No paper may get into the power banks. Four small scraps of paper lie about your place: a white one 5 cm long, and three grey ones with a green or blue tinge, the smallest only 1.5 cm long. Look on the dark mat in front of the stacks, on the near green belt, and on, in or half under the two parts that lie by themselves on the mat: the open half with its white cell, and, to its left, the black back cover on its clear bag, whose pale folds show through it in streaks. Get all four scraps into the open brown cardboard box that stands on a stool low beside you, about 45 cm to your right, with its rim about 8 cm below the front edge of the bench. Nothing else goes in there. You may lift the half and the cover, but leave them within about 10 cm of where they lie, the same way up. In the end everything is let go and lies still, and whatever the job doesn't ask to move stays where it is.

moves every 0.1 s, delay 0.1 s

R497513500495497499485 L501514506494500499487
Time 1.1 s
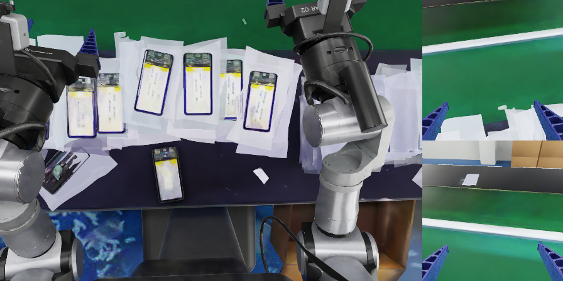C596 R548649315482529594598500518104e565642186 L444648289513558580599498485103e431643183

R493526500489495497485 L503527513488499499487
R495521500492497497492 L502520511491499499493e482493521
R494519500492496498480e522492512 L504520511491500499482e477491521
R493527499488495497480e527489518 L503529513487500500483
R494526500489495496490 L505527513488499500492
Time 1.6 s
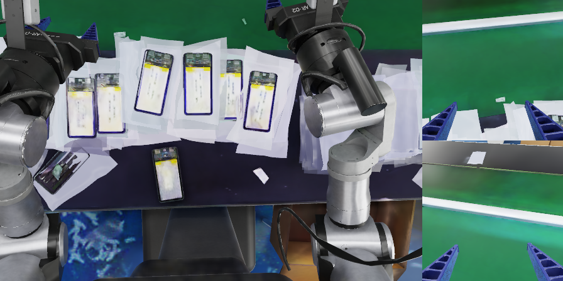C596 R545660315478544587597500525075e571640192 L445659294513571569599494488079e426640193

R491526499490495497480 L505527512488498500482e494489526
R493528499488495496480 L506531512487498500483e493487528
R493526499489496497490 L504529511488499501491
R493524499490496497480 L507530509489498501485
R492528497488496496480e502491521 L508532509488497501485
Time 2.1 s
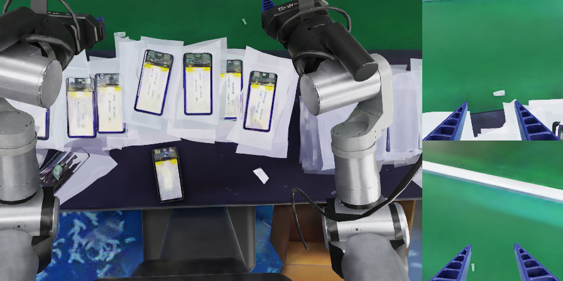C596 R541674314474562574594500533046e574636201 L447675300511585552599492493054e426635207

R493526499489496496490 L508531508488497501493e506485527
R493525498489496496488 L507531506489496502500e506485525
R493526496488497495489 L506534503488496503500
R491526497489497495494 L508535502488496503500
R493515498494498498500 L504519502494497502500
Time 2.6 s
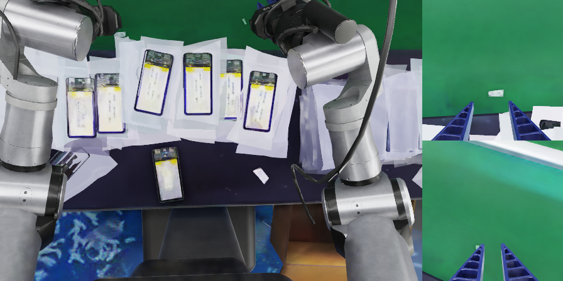C596 R538688313475578557592500540021e572632212 L451692303505594533600494501043e432629219

R495515497493498498500 L505519497494497502500
R494520495491497496500 L506527495493496503500e512487516
R491520495491498496500 L508528493492497503500e514484517
R493517496492498497500 L503521495494498503500
R495515496493498497500 L503510498497498501500
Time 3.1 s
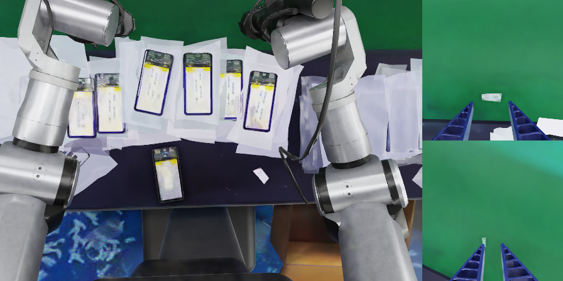C596 R534697311478587545590500543021e567628219 L454705301500598521600499508043e438623227

R495514496494499497500 L501502500
R495512496495499498500
R496509497496499498500e498492510
R497507497497499498500e500492509
R500506499498499498500 Le494497503
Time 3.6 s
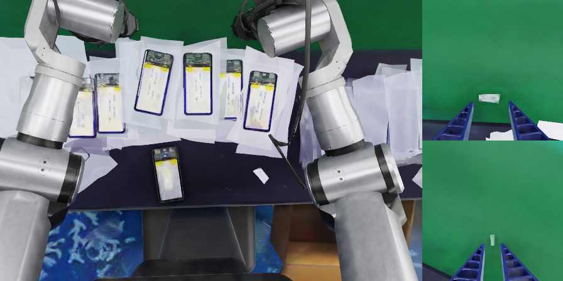C596 R532703309481591536589501545021e563625225 L454706300499598519600499509043e440621229

R499506498498500499500 Le493496503
R497506498497499499500 L497500500
R496506498497499499500
R497504499
R498502499 L500502498
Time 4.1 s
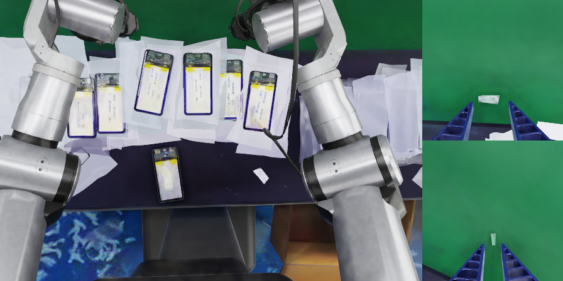C596 R532706308483593532589501546021e561622228 L455706301499598520600499509043e439620229

L499501499
hold
hold
hold
hold
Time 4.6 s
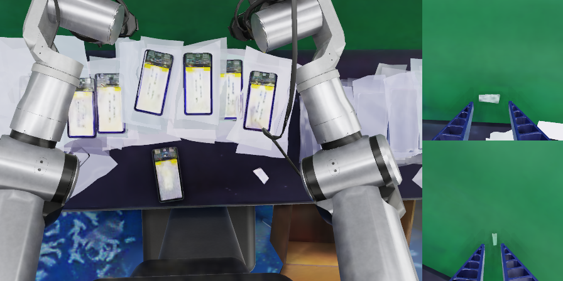C596 R531706308483593532589501546021e560622228 L454706300499598519600499509043e439620229

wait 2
R501503500
R501506499
R501505498
R501505498
R502507498
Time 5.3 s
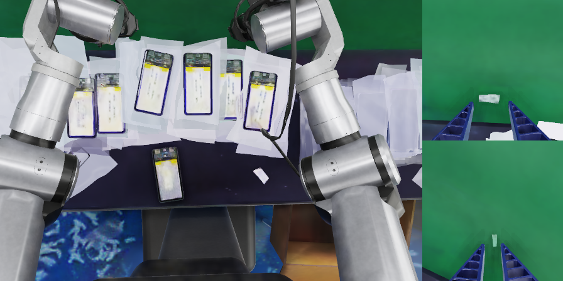C596 R532708308483593532589501546021e560622228 L454706300499598519600499509043e438620229

R502507498
R501505498
R500503499
R500503499e503496504
R500503500e503495504
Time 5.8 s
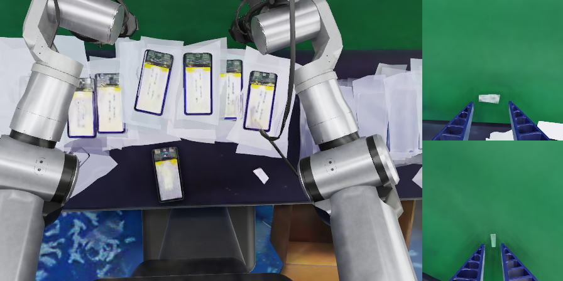C596 R531710307482593532589501546021e559622228 L454706300499598519600499509043e438620229

R504503501
R502502500
R501503499
R500500500
R500500500
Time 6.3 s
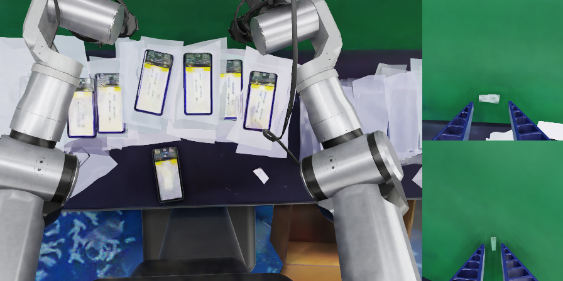C596 R532711308483593532589500546021e560621229 L454706300499598519600499509043e438620229

hold
hold
hold
R500501500
R500502500501500500480
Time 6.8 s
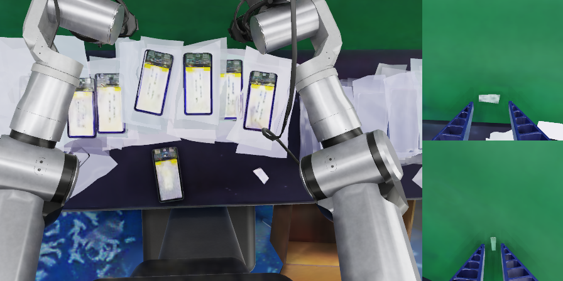C596 R532711308483593532589501546021e560621229 L454706300499598519600499509043e438620229

R500502499500500500480
R501502498500500500493
R502502498
R502498498
R502493498
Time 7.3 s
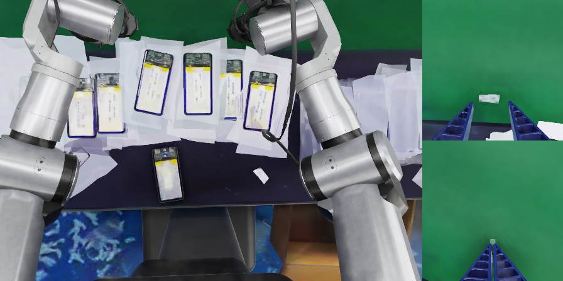C596 R531711308482593533589501546005e560621229 L454706300499598519600499509043e438620229

R502488501
R501486502
R501491501
R501497501e505497502
R502499501e504497503
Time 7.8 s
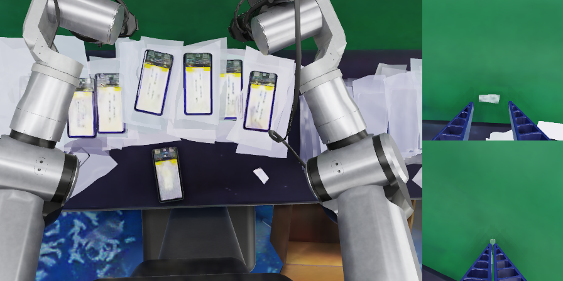C596 R531707307482593532589501546005e562622228 L454706300499598519600499509043e438620229

R502499502
hold
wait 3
L500502500500501500500
L499505499
L498506497500502501500
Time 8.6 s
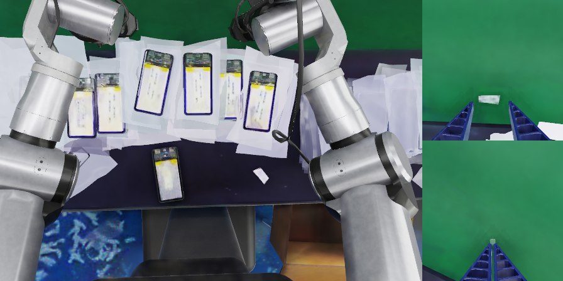C596 R532707308483593532589500546005e563621229 L454707301499598520600499509043e438620229

L499506497
L499506498500502500500
L499506498
L499506497
L499504498
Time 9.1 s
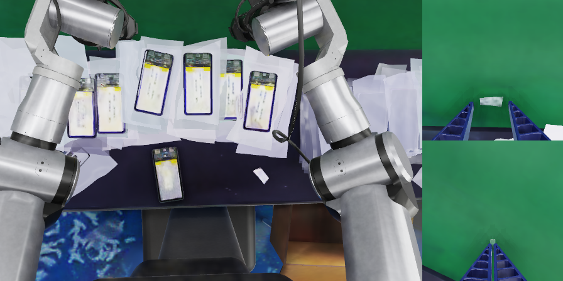C596 R532706308483593532589500546005e563621229 L454709300499598520600500506043e438621228

L500504499e498496504
L501503499e498495504
L498501501
L500501502
L500501501
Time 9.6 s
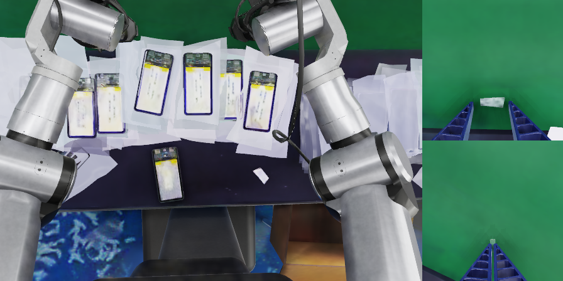C596 R532706308483593532589500546005e563621229 L453711299499598520600500506043e437620229

L500500500
hold
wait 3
L500501500
L500501500500500500460
L500502500500500500460
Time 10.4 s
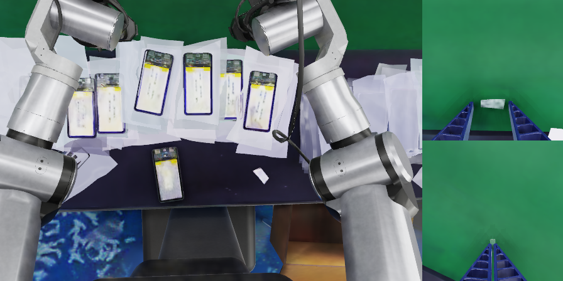C596 R532706308483593532589500546005e563621229 L453711300499598520600500506036e438620229

L500501499500500500472
L500501499500500500473
L500496499500500500473
L499492499500499500473
L500488501
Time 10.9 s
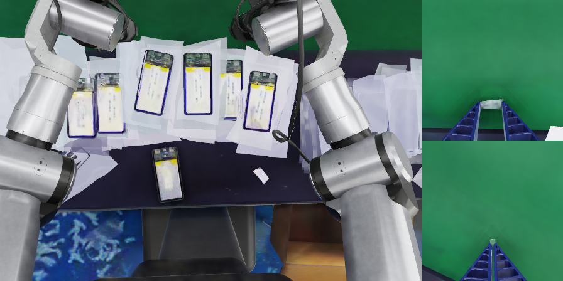C596 R532706308483593532589500546005e563621229 L453710299499598520600500506027e437620229

L500487501
L500492502
L500497501e496497502
hold
L500498503
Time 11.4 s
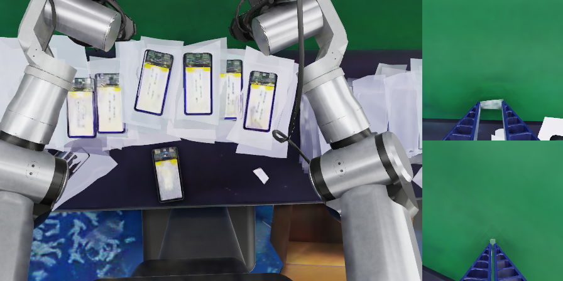C596 R532706308483593532589500546005e563621229 L453707299499598519600499507027e434620228

L502498503
L501498502
L500498502
L500499502
hold
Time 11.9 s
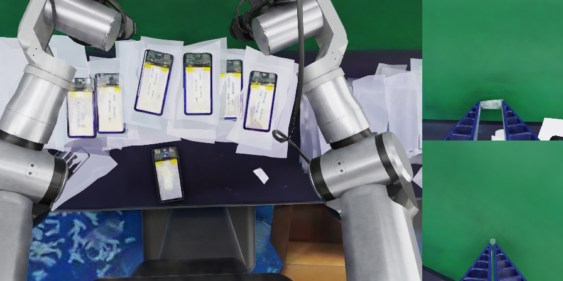C596 R532706308483593532589500546005e564621228 L453707299499598520600500507027e434620229

hold
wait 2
R503485487498498500497 L506484508502503499490
R505470474496496500497 L512469517504506498490
R506464466496495500497 L520457514505508496490
R504462462496494500497 L524453504505509496490
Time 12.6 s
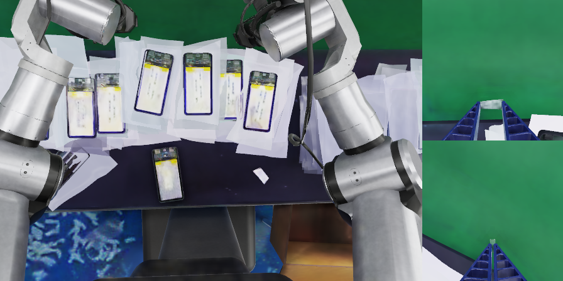C596 R534698300482594528587502549005e571622225 L457698303502597523600497501027e433619229

R506465458497494500497 L526458488504510496490
R506467456497495500497 L527463475503510496490
R505478459497495500497 L521474472502508497490
R504486466498496500497 L517482474502507497490
R505491466497497499497 L514487473501506498490
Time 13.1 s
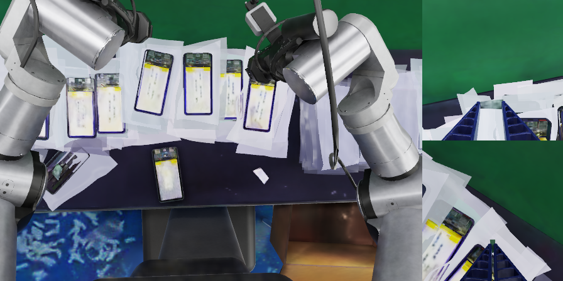C596 R537683279480596520582505557005e585622217 L469679295513595527598492484027e426621226

R503494479 L509492482501503499490
R503497478499498500497e517493492 L509494480500504499490
R505498468498497500497e523490488 L510495472500505499490e487501493
R506499463497496499497 L513494469500505499490e485500493
R502499477 L508497480500504500490
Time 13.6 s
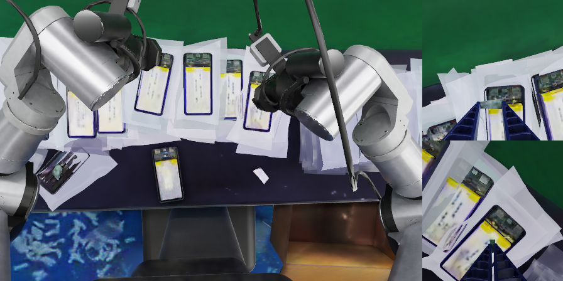C596 R539680264480597515580507560005e594620210 L476674282518595527596489476027e421623221

R503500477498498499497 L509498479500504499490
R505501469498498499497e518489489 L510498471500504499490
R506502463497497499497e521486488 L512498467500505499490e488498495
R504502476498497499497 L507499479500503500490e487492501
R503503476498498499497 L507500480500504501490
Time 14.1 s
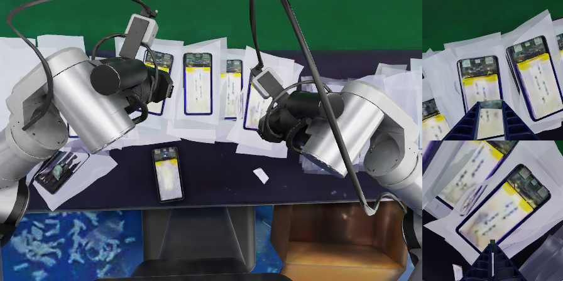C596 R541680250481598511578508563005e601617205 L481673270521594526594487469027e417624218

R505504469498498499497 L511500473500505500490
R506505464497497499497e515489486 L512501467500505500490
R504503477498498499497e512488495 L508501478500503500490e492494502
R505504477498498499497 L508503478499503500490e492491505
R506506470497498499497 L508504474500505501490
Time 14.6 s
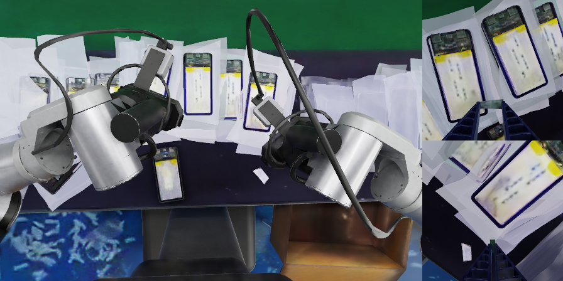C596 R544682236482598507575509566005e607613199 L486673256522594524592488463027e415623218

R508508464496497498497 L512506468500506501490
R505505477498498499497 L508504479
R505506477498498499497 L508508480499503501490e500495505
R509509471498498499497 L509514475499503502490e501495506
R510511465497497499497e511489480 L510516471499505502490
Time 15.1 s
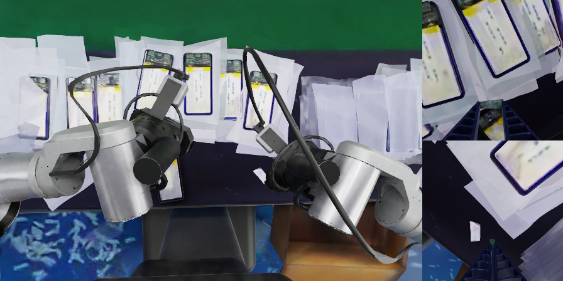C596 R547685222484599502573510568005e610611191 L491677244522595522589489457027e416623218

R507507477 L508510482499503501490
R509507478498498499497 L507515484499502502490
R513511474499498499497 L508523482499503503490e510502503
R515513467498497498497 L509527476498504504490e511502504
R509508478498498499497 L505516488500503503490
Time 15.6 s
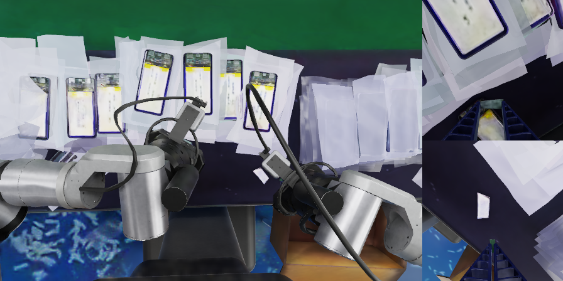C596 R553690208486599499570511571005e615606182 L496686233520596519587492451027e420625218

R509509479498498499497 L506518489499502502490
R515513475 L508525488499502504490
R517515468499497499497 L508529482499503505490
R512510479 L505519488499502503490
R512511480499498499497 L504518489499502502490e509502501
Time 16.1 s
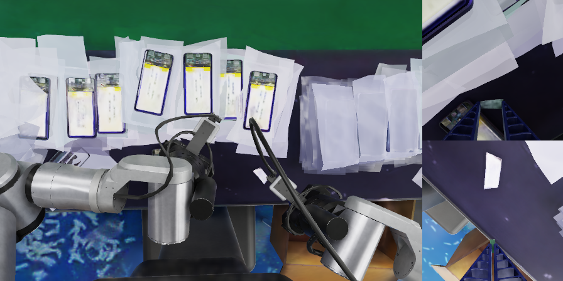C596 R559696196488599497567511574005e618599174 L500697227515597517585496447027e427629217

R516515477500498498497 L506522489500502503490e512503500
R519517469499498498497 L506524488500503504490
R512511480 L504516492
R514513481500498499497 L500510497
R516519480502497499497 L499507499
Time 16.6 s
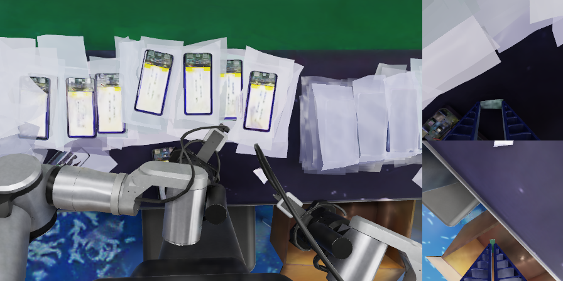C596 R566703186489599497564509576005e619595167 L502706222512598516583499444027e432631217

R520522472500497498497 L499507499
R512514481 L500505499
R511515483500498500497 L500503499500500500516
R514522483502497500497 L500503499500500500516
R519526477502497499497e493504481 L500503499500500500513
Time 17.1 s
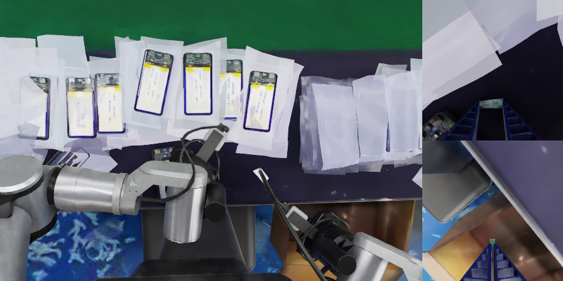C596 R573712177490600500560506579005e618593162 L502708222511598516583500444035e432631216

R511517484
R513517486501499499497 L495494501500495500500e496497503
R515524487502498499497 L490487504500491499500e490495503
R519528480501498499497 L488483507501491499500
R512518487 L493488505501494499500
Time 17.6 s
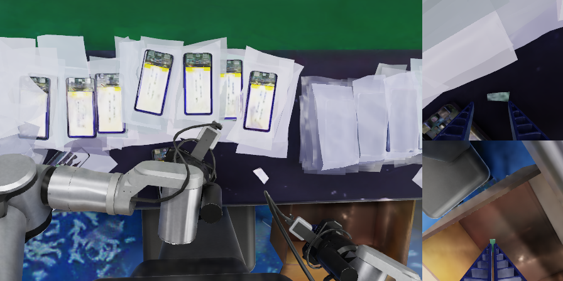C596 R580723169490599503557503582005e615596155 L499705223510598517587499451042e429630217

R512519488501498499497 L490492503500493498500
R513526489502498499497 L483493504500489498500
R518530485501498499497 L479492505501487499500
R513519491 L488494502501492499500
R513520494501499499497 L487497501501492499500
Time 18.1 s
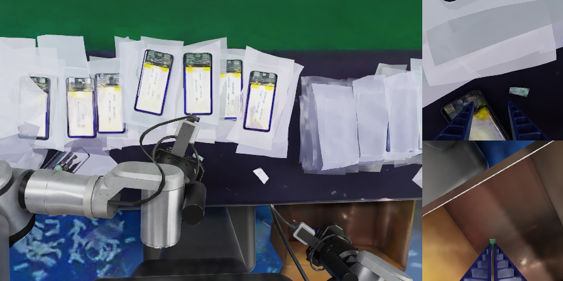C596 R587735164491599505555501584005e611602152 L492701225509597520594498466042e422629215

R512529496501499499497 L480498502501489499500e483494497
R516533494500499498497 L476499502500488500500e480493496
R512521497 L486499501500493500500
R511521498500499498497 L485499500501492499505
R511529500500500498497 L479500501501489499505
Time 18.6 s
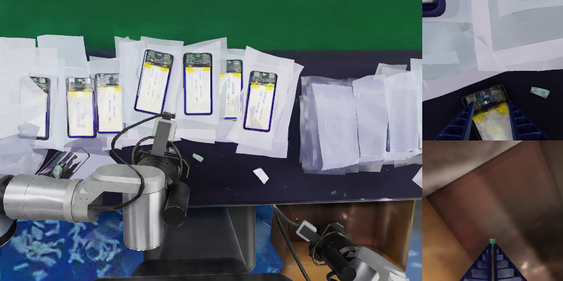C596 R593748162492599506553499585005e606611152 L483700226507597523598497482044e415627212

R513534500500500497497 L475501499500488500500
R511522499 L485500500501492500500
R509522499499500498497 L485500499501492500500
R510530500498500497497 L479500498501489500500e486494493
R509534503498500496497 L474501498501488501500e484493492
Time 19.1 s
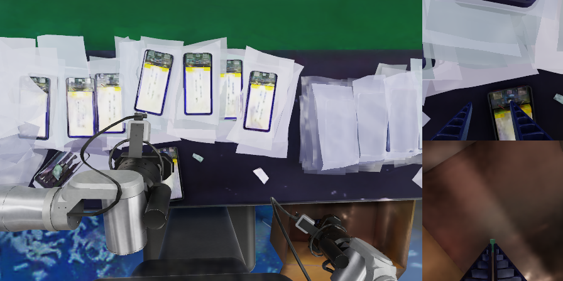C596 R598762162496600506554497584005e597623157 L473700227502597526600497501047e407626207

R507521501499500497497 L485500498500493501500
R505508499499500498517 L481500497501490501500
R503503498499500499517 L470500497502484501500
R499502500500500500511 L476501496500489501500
L478500496501489501505
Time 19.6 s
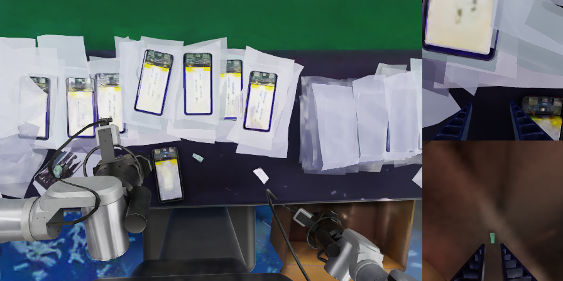C596 R600769163499600505554497584020e589632163 L461700226495596527598499521047e400623202

L470499495502484501505
R499500498 L477500494501489501500
R499500498 L478499495502489502500
L470498494502484502500
L478499494501489502500
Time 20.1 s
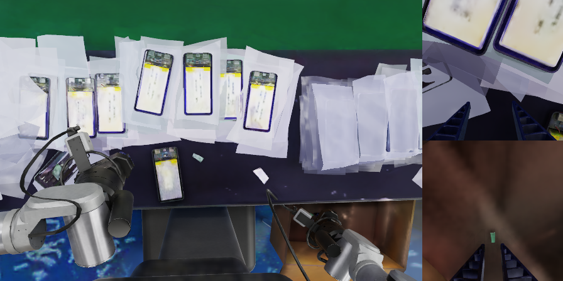C596 R600769162499600505554497584020e588632163 L448700224486595528590500544051e394620196

L479499495502489502500
L471498493502484502500
L478499494501490502500
L479499494502490501500
L470500492503484501500
